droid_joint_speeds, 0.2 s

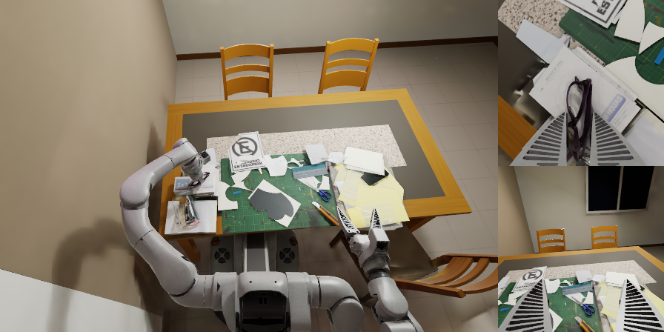R joints -134 -9 137 -168 142 -68 -7, 273 -342 425, 95 -3 -32, -3 -100 -1, 119. L joints -19 48 116 -87 -73 65 -19, 585 296 81, 17 0 -98, -71 -69 -13, 36. Camera -114 38 1359, 52 0 -85, 0 -100 0

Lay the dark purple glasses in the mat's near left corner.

[0.00, 0.00, 0.00, 0.00, 0.00, 0.00, 0.00, 0.03, -0.01, -0.01, 0.00, 0.00, -0.02, 0.01, 0.01, 0.74]
